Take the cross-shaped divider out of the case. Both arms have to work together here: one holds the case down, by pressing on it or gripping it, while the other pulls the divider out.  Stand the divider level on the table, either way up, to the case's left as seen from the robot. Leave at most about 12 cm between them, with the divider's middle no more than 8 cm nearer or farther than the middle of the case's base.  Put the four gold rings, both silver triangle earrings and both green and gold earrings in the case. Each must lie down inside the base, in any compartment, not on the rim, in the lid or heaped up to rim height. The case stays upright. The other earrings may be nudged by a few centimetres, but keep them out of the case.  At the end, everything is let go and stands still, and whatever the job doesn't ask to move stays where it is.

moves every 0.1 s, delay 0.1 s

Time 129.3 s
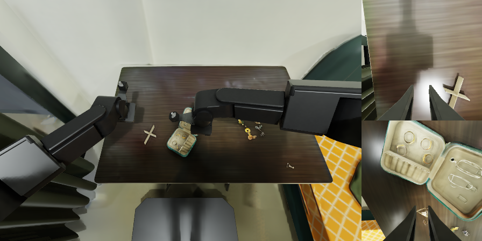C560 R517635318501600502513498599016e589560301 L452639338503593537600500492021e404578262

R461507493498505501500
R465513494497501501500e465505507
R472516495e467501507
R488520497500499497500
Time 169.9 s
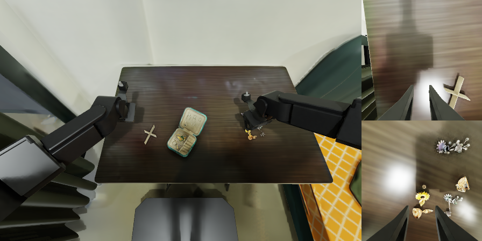C560 R577651330501600499592499539037e618557283 L452639338503593537600500492021e404578262

R500504505
R501501506
R501499504
R500497504
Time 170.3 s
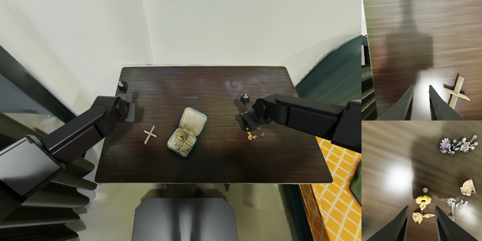C560 R577653330501600499592500538037e617558283 L452639338503593537600500492021e404578262

R500496504
R500496505
R500496504
R500497503
R500498502
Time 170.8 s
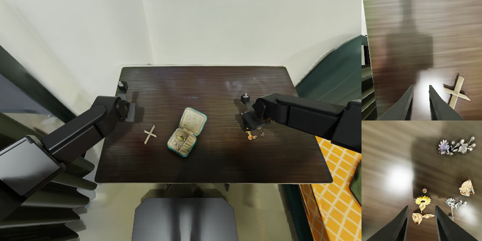C560 R577653330500600500592500538037e617559283 L452639338503593537600500492021e404578262

R500498501
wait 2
R501504501
R502509502
R503513501
R501514499
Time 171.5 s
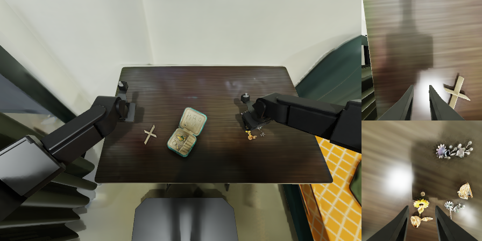C560 R577655332500600501592500538037e617559283 L452639338503593537600500492021e404578262

R500511498
R501509498
R500506498
R500504498
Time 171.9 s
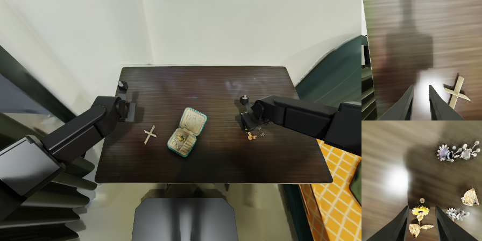C560 R577657332500600501593500538037e615561283 L452639338503593537600500492021e404578262

R499503498
R500502498
R500502498499499499495
R500502498499499499495
R499501499499500500492
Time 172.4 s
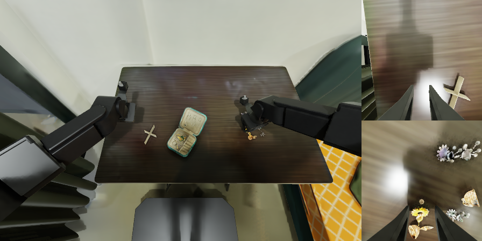C560 R577658332500600501593500538033e615561283 L452639338503593537600500492021e404578262

R500501498499500500492
R501500499500500500492
R501500499500500500492
R501500498499500500492
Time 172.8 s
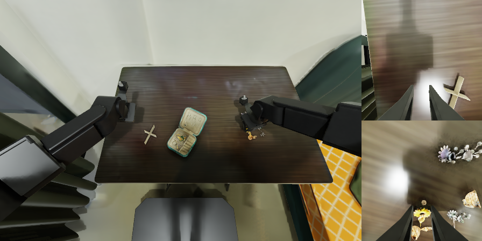C560 R577658332500600501593500538025e614561283 L452639338503593537600500492021e404578262

R501500498499500500492
R501500499500500499495
R501500499500500499506
R500496499
